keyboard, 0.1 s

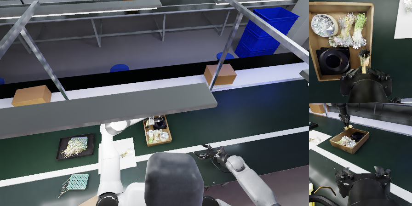R 329 1116 466, -52 64 57, 74 -1 67, 87. L -57 1169 733, -14 96 24, -98 -9 -19, 11. Camera 1257, 0 78 63, 100 -1 0

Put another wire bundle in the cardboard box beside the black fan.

L> a2 r1 x11
